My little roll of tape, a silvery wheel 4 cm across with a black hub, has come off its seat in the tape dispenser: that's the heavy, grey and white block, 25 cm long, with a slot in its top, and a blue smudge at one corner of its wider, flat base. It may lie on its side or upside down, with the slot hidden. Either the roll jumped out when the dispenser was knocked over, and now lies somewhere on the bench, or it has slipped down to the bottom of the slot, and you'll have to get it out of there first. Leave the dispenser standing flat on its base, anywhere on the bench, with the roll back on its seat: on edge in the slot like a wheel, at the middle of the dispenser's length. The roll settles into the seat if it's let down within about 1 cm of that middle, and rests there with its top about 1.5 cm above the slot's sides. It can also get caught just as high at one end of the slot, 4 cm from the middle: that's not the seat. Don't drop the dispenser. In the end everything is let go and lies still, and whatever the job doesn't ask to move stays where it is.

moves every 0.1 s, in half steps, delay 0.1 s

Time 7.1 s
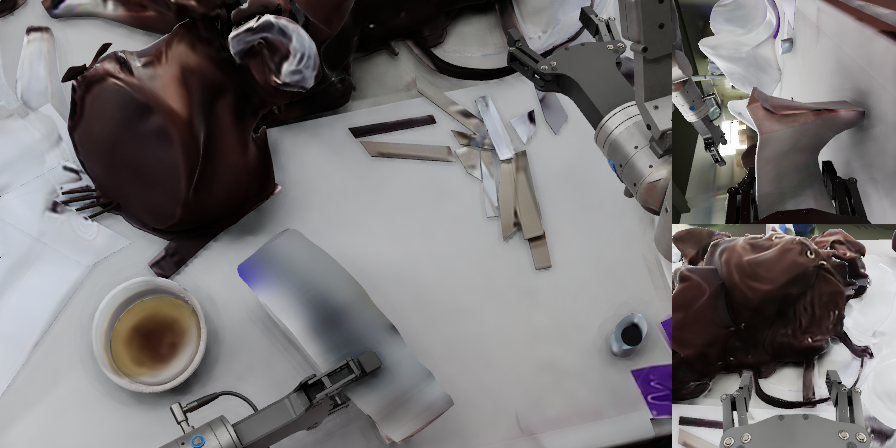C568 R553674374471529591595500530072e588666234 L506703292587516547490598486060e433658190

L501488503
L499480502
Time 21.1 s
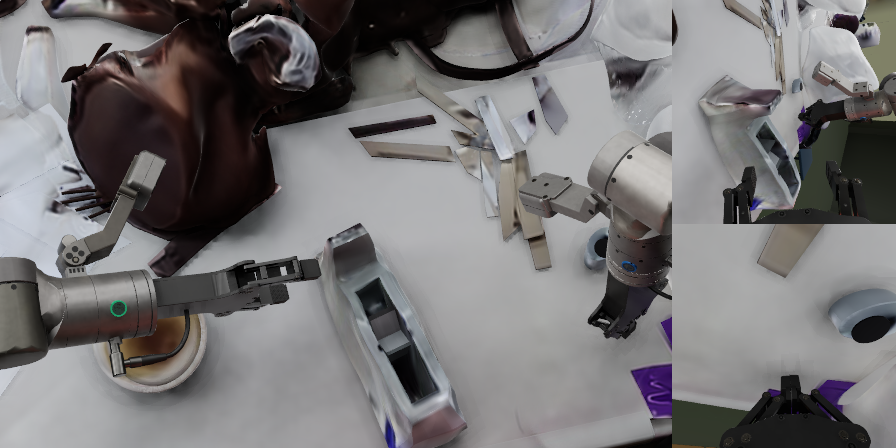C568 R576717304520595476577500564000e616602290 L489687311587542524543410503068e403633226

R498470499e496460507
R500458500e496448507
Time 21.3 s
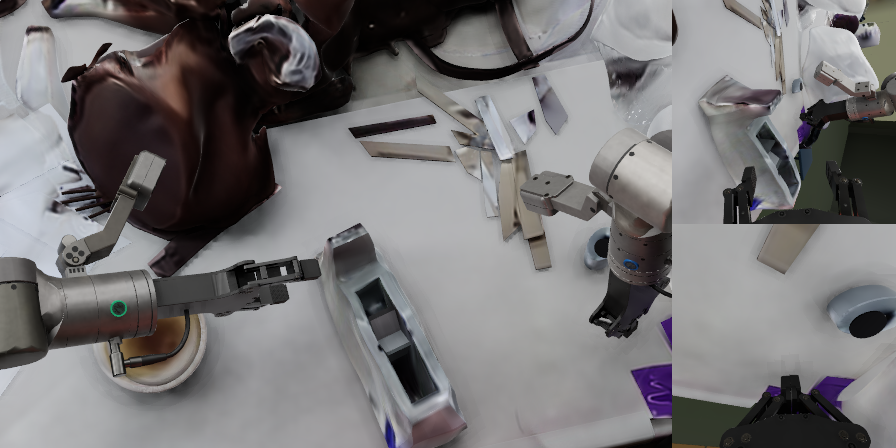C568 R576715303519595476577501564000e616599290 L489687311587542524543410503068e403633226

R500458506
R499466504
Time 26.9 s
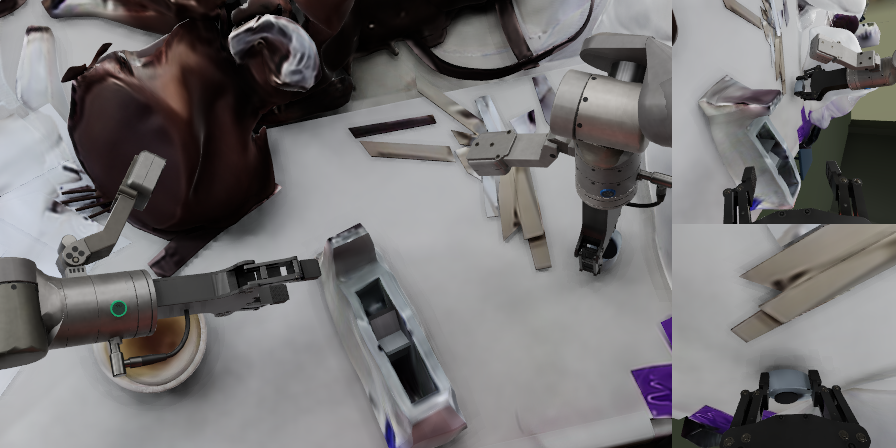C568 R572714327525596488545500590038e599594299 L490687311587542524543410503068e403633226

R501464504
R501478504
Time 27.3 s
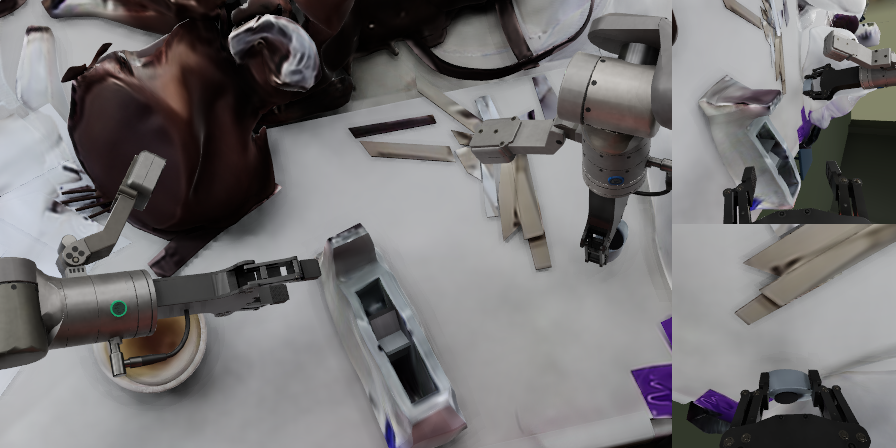C568 R572710327524596488545500589038e601591298 L490687311587542524543410503068e403633226

R501496503
R501496503
R501496503
R501496503
hold
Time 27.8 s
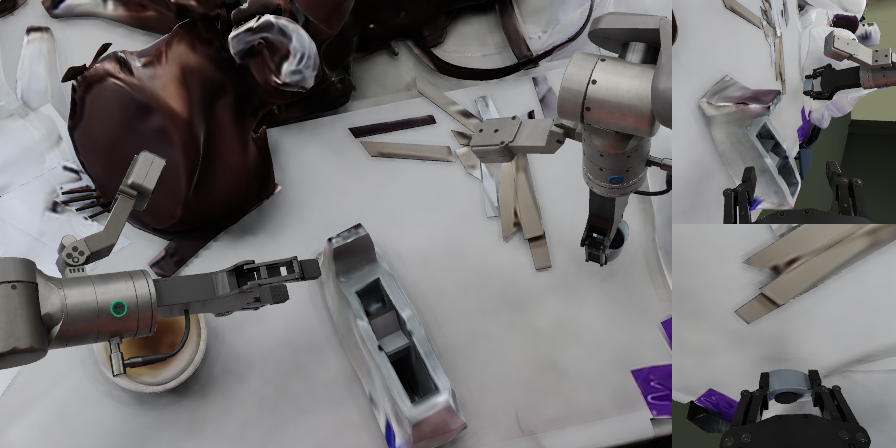C568 R572710327525596488545500589038e601591298 L490687311587542524543410503068e403633226

hold
hold
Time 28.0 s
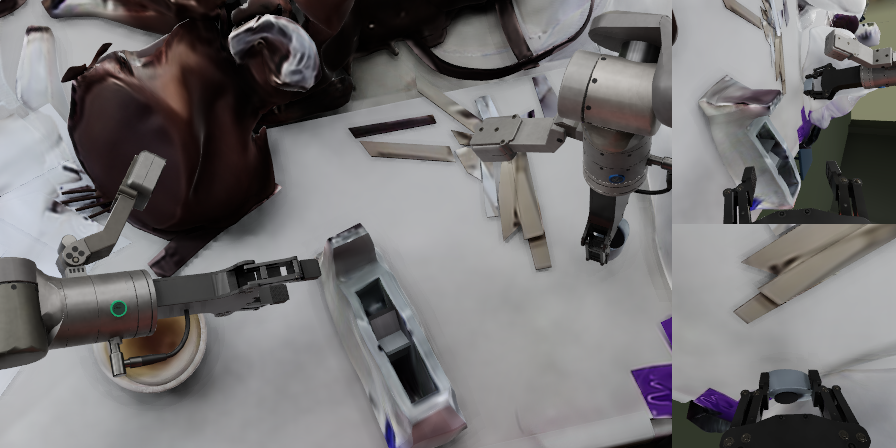C568 R572709327525596488545500589038e601590298 L490687311587542524543410503068e403633226

hold
R489486496499498508490
R480472491499496516490
R468472490498492527490
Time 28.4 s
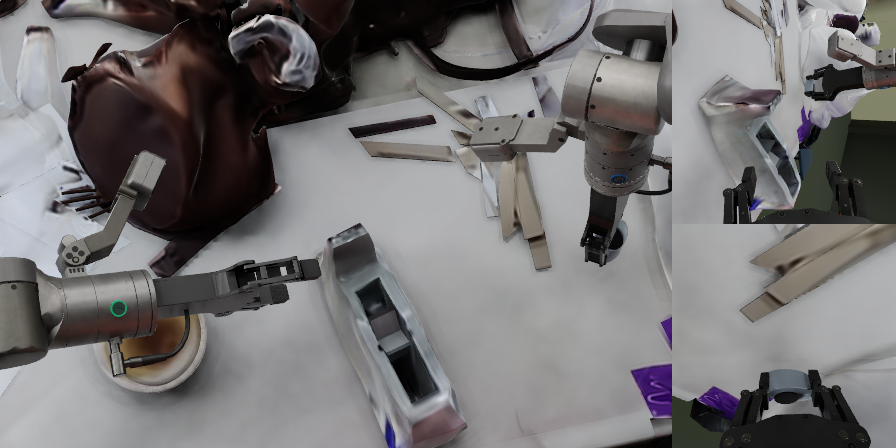C568 R570707326519597487544503590038e603589297 L490687311587542524543410503068e403633226

R459482485498490533490
R455486482499490535490
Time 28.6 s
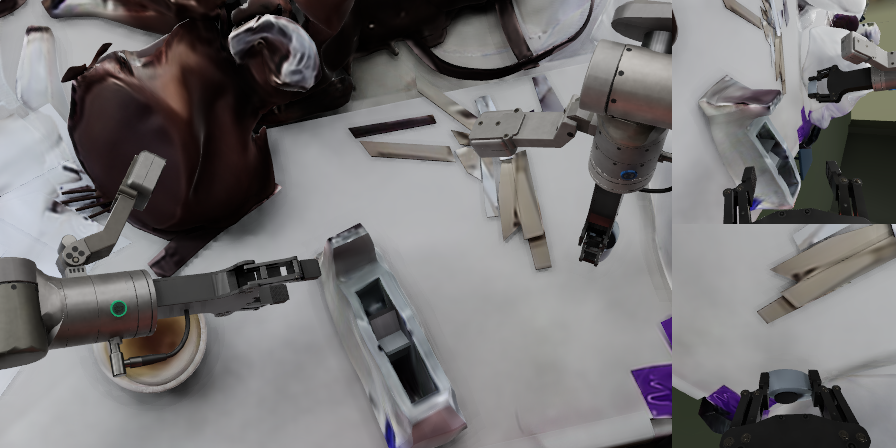C568 R566705325508599487540509591038e607587295 L490687311587542524543410503068e403633226

R456486480499490537490
R454486481499490537490e553520471
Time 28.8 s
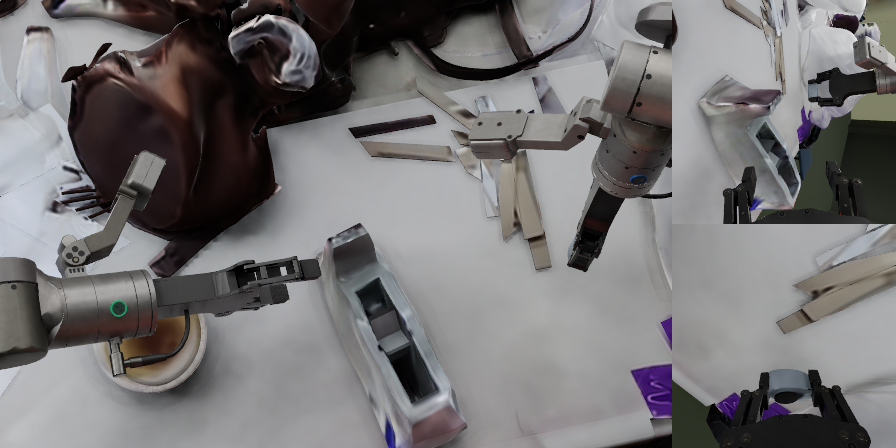C568 R561704323495599487535514593038e612586293 L490687311587542524543410503068e403633226

R455488482499490535490e553530471
R451490476496492539490
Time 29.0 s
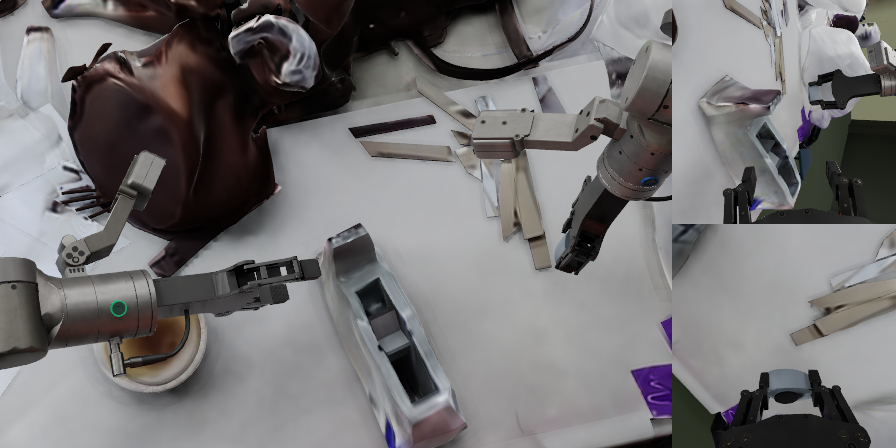C568 R556702322483598487529518594038e616588290 L490687311587542524543410503068e403633226

R453490477497490537490
R457490478497490537490
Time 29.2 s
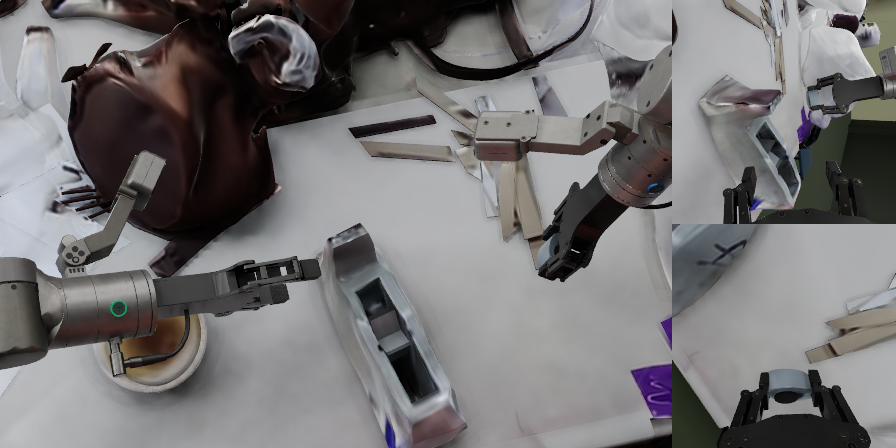C568 R551701319471594485523522595038e620590288 L490687311587542524543410503068e403633226

R455490477497490537490
R457490478497492537490e522532482
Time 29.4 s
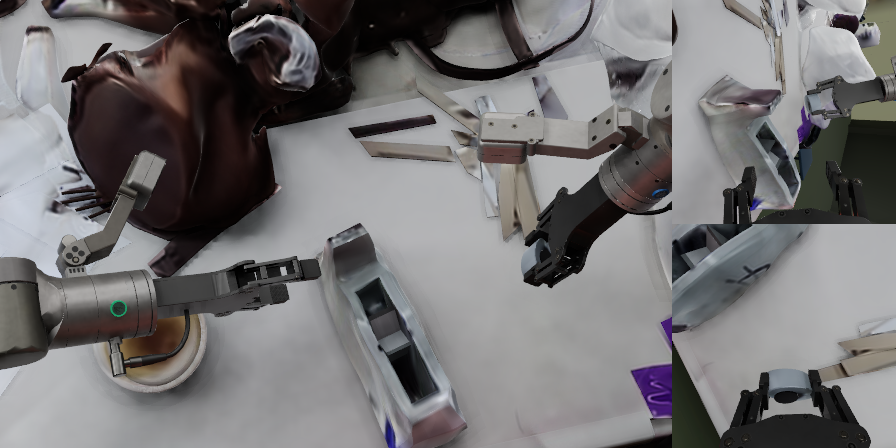C568 R546699317458589483516526595038e622592286 L490687311587542524543410503068e403633226

R456490480497492535490e520534483
R457492478497490535490
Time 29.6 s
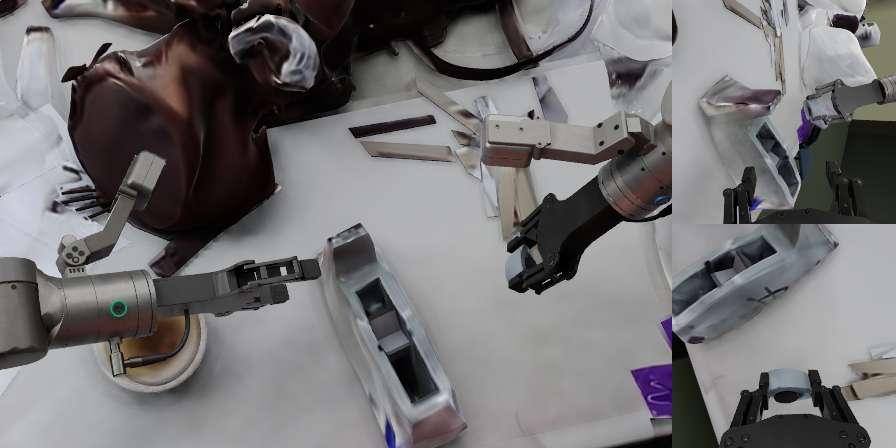C568 R541698315448583481510528595038e624595285 L490687311587542524543410503068e403633226

R457492478499490537490
R458492480497490537490
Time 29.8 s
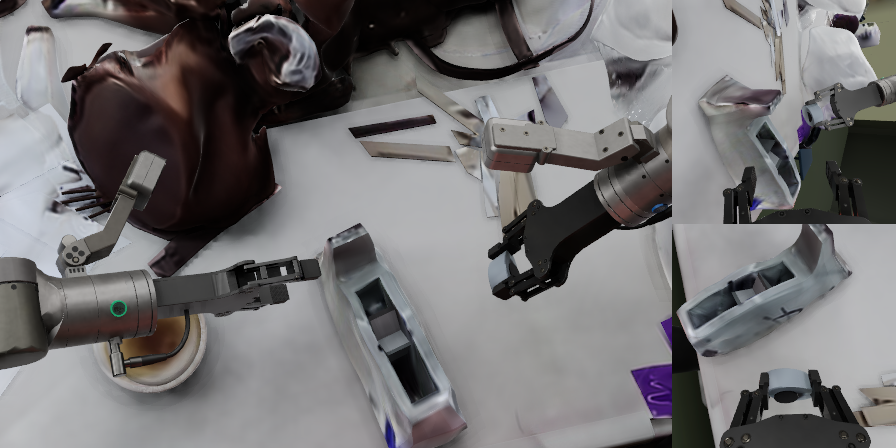C568 R536696313438575478501529596038e624598284 L490687311587542524543410503068e403633226

R459492479497492537490
R456492480497490535490
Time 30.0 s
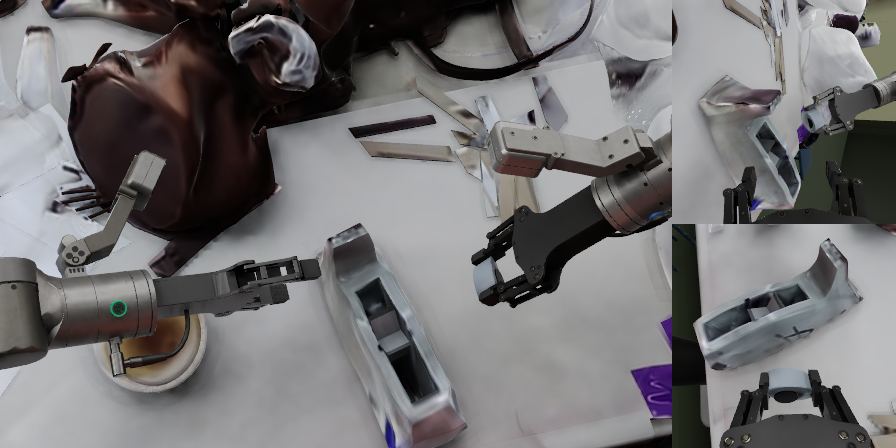C568 R532694311429566476494529595038e624601284 L490687311587542524543410503068e403633226

R457492476497490535490
R456492480497490535490
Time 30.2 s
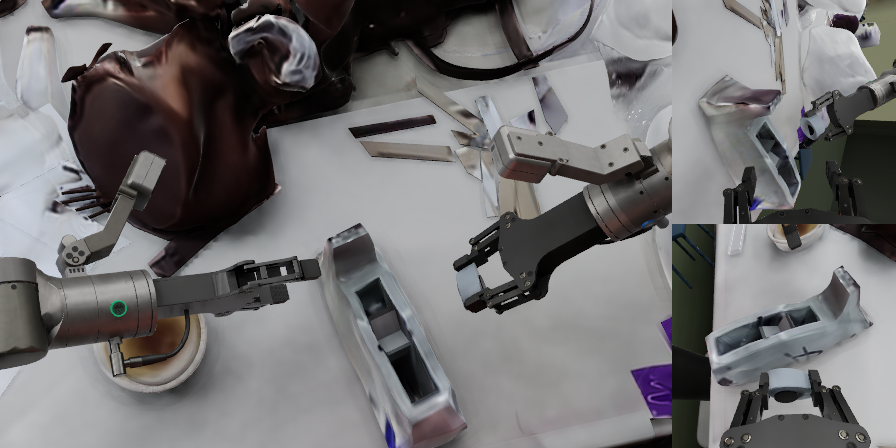C568 R527693309422556472487529595038e623604285 L490687311587542524543410503068e403633226

R457492478497490537490
R457492478497490537490
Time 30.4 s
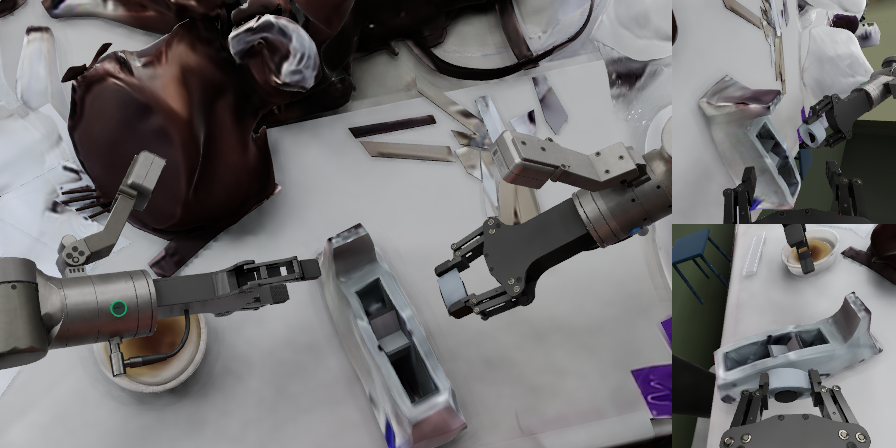C568 R523691307416545469480527594038e620609286 L490687311587542524543410503068e403633226

R459494477497490535490
R473500485498494520490e484542499
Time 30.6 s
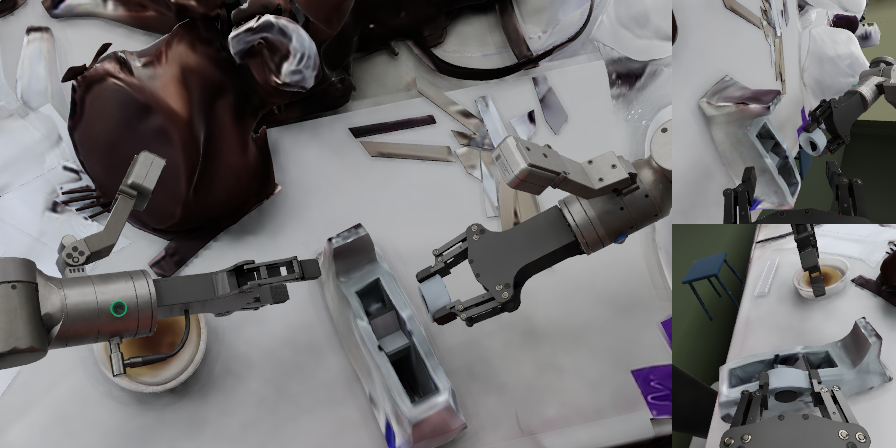C568 R519690305412534465473525593038e618613286 L490687311587542524543410503068e403633226

R476502488497496516490e484538497
R476496490498496520490
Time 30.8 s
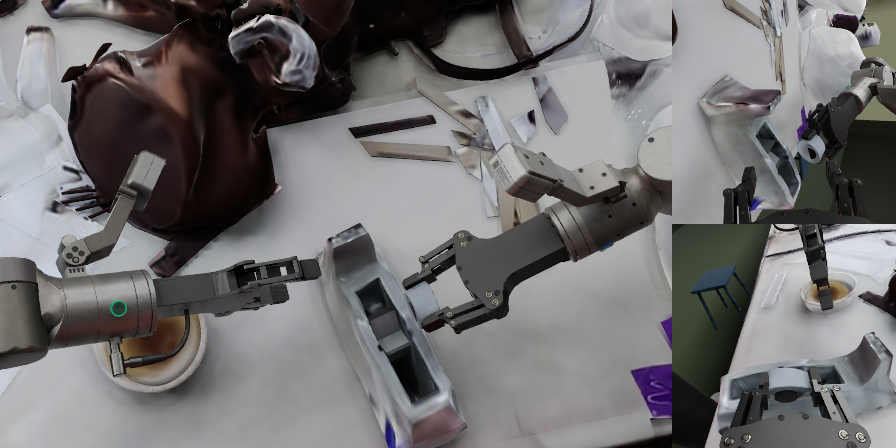C568 R516689304411529464470524592038e616617286 L490687311587542524543410503068e403633226

R475496486498494520490
R482500490500496515490
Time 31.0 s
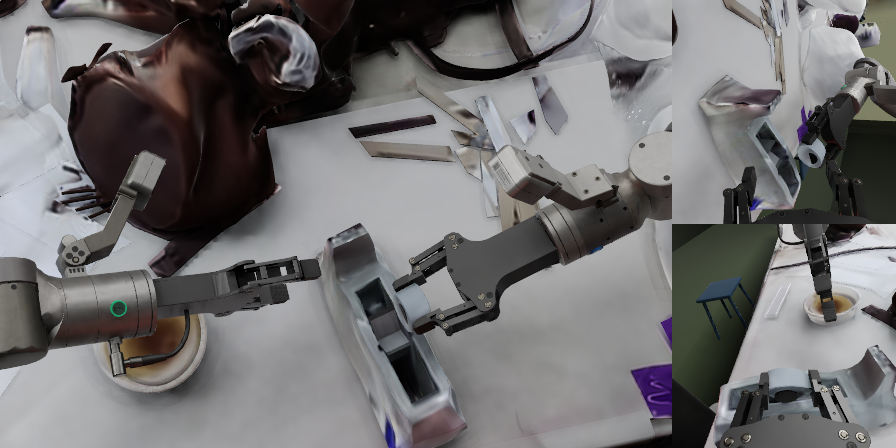C568 R514689303410522462467522592038e614620286 L490687311587542524543410503068e403633226

R486504491499498510490
R490508493499498508490
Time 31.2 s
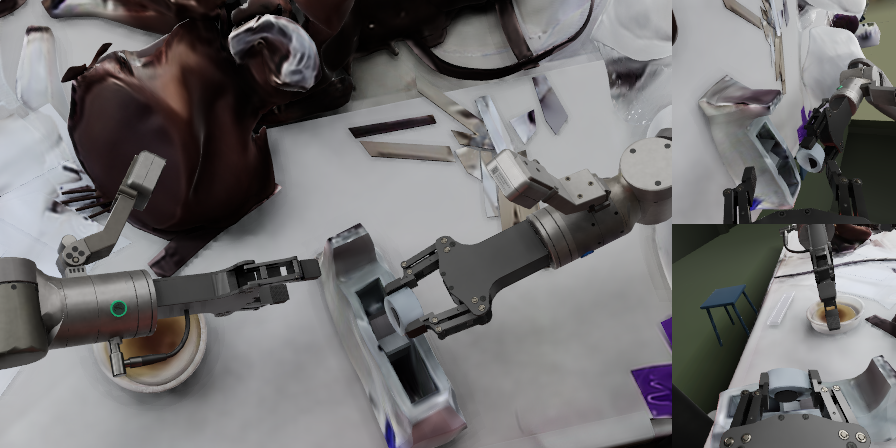C568 R512689303410518461465521591038e612622287 L490687311587542524543410503068e403633226

R490512493499496508490
R489512494499496510490
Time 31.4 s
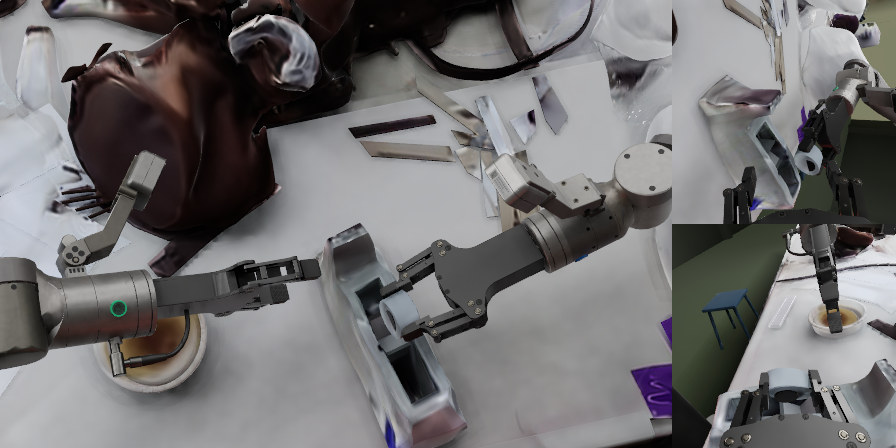C568 R512689302410516460463520591038e610625287 L490687311587542524543410503068e403633226

R487512494499498510490
R493508496
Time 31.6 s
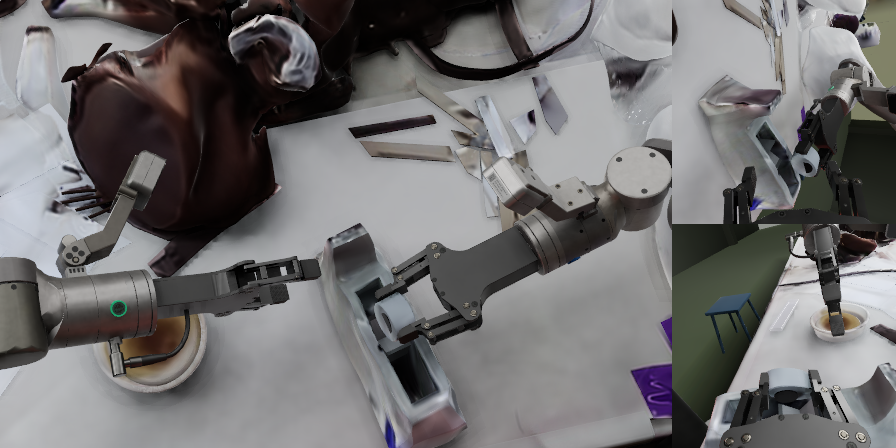C568 R510690302409512459462519591038e608627287 L490687311587542524543410503068e403633226

R497504497
hold
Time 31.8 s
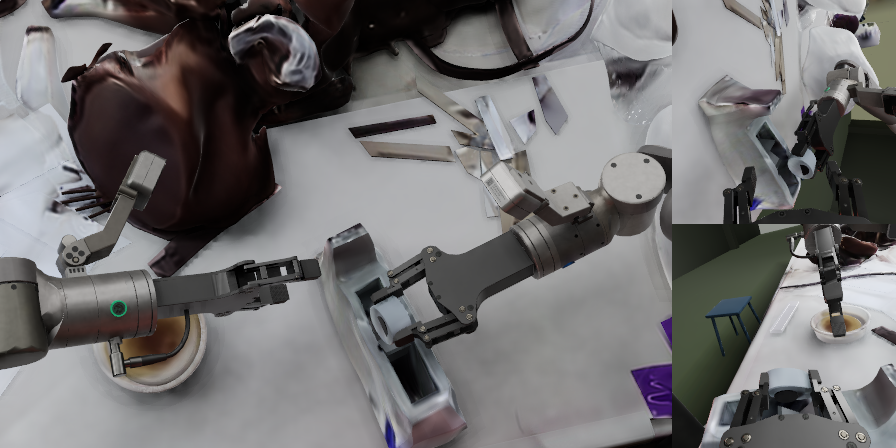C568 R510691301409512459462519591038e607628287 L490687311587542524543410503068e403633226

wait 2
R504514499499500504490
R509524499496502505490
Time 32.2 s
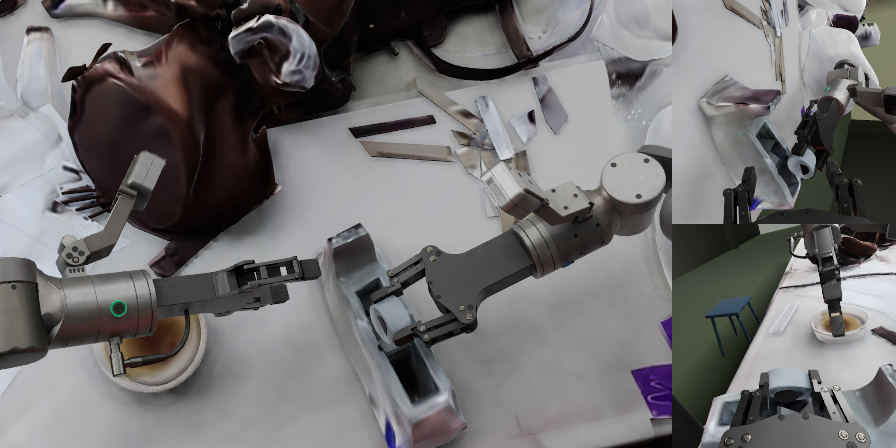C568 R510691302409510459461518590038e607629286 L490687311587542524543410503068e403633226

R509528499
R504522499
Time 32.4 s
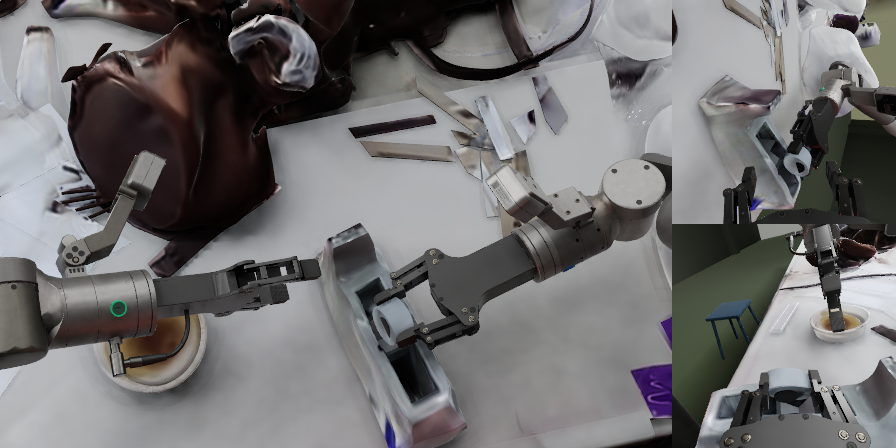C568 R511694301409509460462519591038e605631286 L490687311587542524543410503068e403633226

R500516500
R504510501
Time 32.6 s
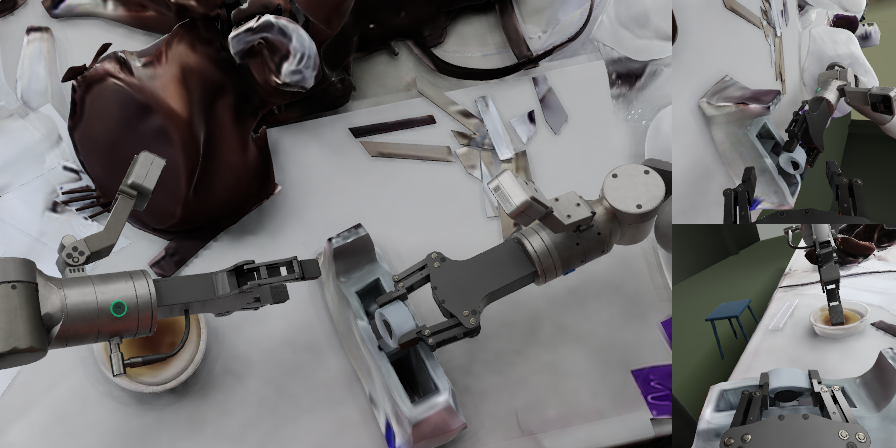C568 R511695301409509460462519591038e604632285 L490687311587542524543410503068e403633226

R510504503
R506506502502500494490
